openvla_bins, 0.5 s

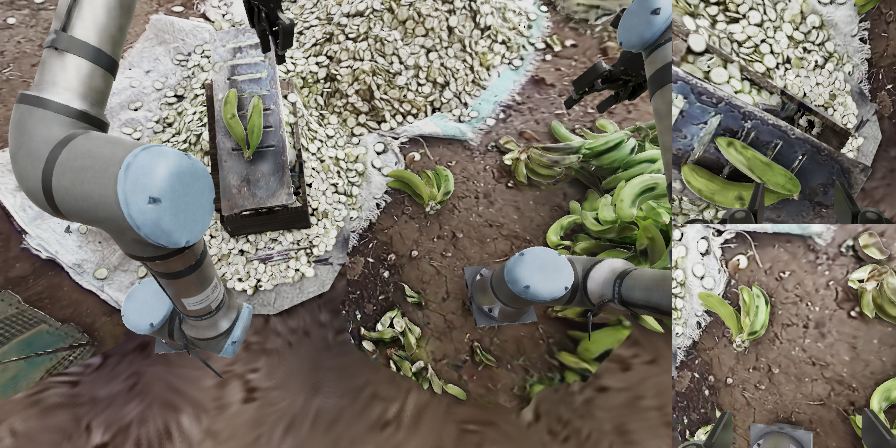R 529 -248 747, -25 41 88, 97 2 26, 87. L -132 -360 734, -3 53 84, 65 65 -39, 51. Camera 1032, -1 -39 -92

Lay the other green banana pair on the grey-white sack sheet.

128 128 128 128 128 128 255 212 139 211 146 167 192 149
